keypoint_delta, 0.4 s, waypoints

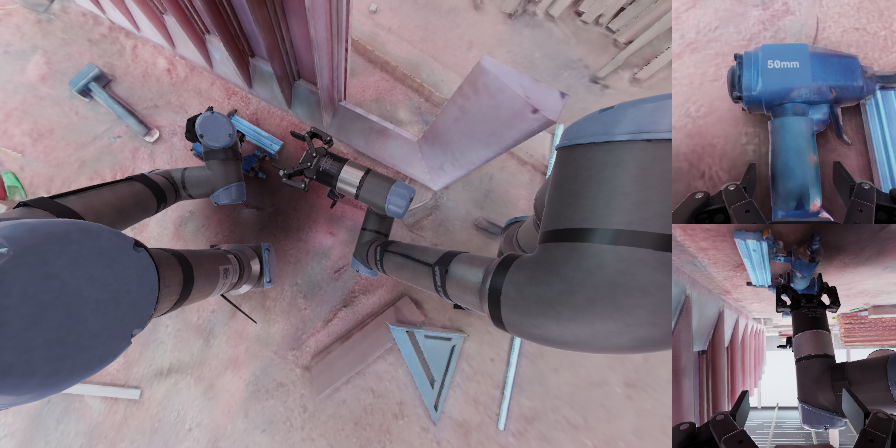R -139 500 237, -88 15 45, -46 -1 -89, 87. L -371 706 310, -36 91 21, 54 2 84, 75. Camera 740, -2 99 11, 100 2 0

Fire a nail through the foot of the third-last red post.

R500500500502500504498500496 L503468498503501502499500495
